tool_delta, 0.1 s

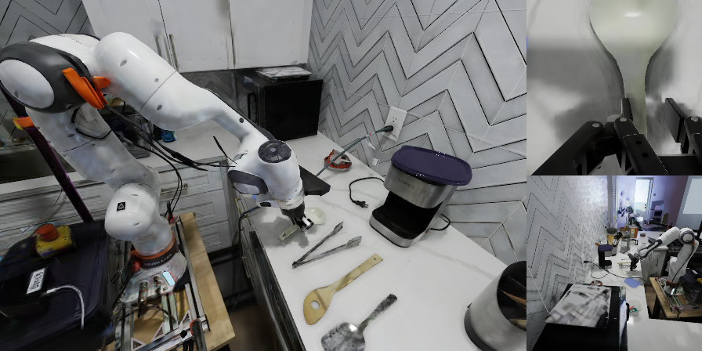R 110 539 487, 27 93 24, 58 4 -81, 35. Camera 573, -1 57 82, 100 2 0

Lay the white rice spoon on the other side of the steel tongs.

R499500493500500500499
